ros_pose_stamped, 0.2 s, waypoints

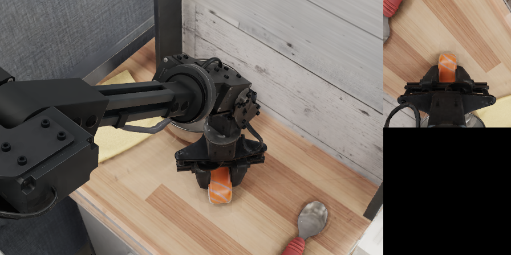R 299 9 24, 1 -1 -100, -74 67 -1, 28. Camera 33 -183 591, 43 38 -82, 66 -75 0
pose: {position: {x: 0.2991, y: 0.0094, z: 0.0235}, orientation: {x: -0.405, y: 0.914, z: -0.006, w: 0.001}}
gripper: {position: 0.0277}

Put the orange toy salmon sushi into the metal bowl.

pose: {position: {x: 0.2979, y: 0.0093, z: 0.0423}, orientation: {x: -0.405, y: 0.914, z: -0.005, w: -0.002}}
gripper: {position: 0.0000}
